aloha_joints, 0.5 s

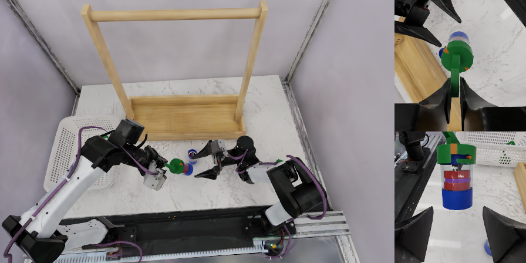R joints 22 90 24 63 -74 -6, 214 -41 151, -11 99 0, 99 11 5, 69. L joints -37 74 77 -65 37 93, 193 68 248, -7 -70 -71, -67 56 -49, 10. Camera -105 -36 965, 50 -2 -87, -6 -100 -1
[-0.649, 1.292, 1.345, -1.139, 0.643, 1.631, 0.11, 0.375, 1.576, 0.426, 1.091, -1.289, -0.107, 0.80]

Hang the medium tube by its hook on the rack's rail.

[-0.649, 1.298, 1.347, -1.139, 0.643, 1.631, 0.00, 0.489, 1.641, 0.449, 1.220, -1.156, -0.032, 0.81]
